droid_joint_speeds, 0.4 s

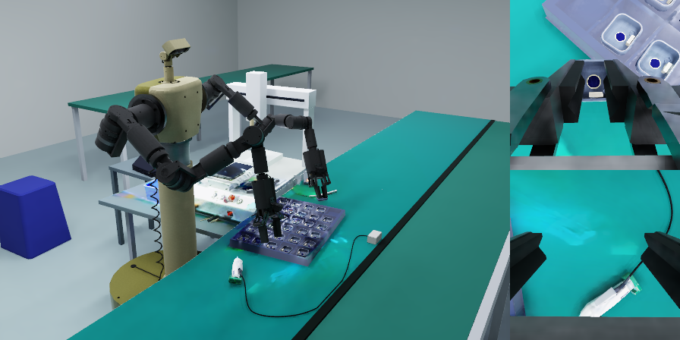R joints -31 71 62 -76 18 113 23, 584 -413 133, 26 -28 -92, -20 -95 23, 76. L joints -135 -77 141 -76 -46 66 10, 624 180 60, 34 -44 -83, -80 -60 0, 17. Camera 984 -1679 859, -32 88 -34, 94 34 0

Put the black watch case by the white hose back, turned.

[0.00, 0.00, 0.00, 0.00, 0.00, 0.00, 0.00, 0.00, 0.02, -0.15, 0.06, 0.01, 0.34, -0.02, -0.51, 0.64]
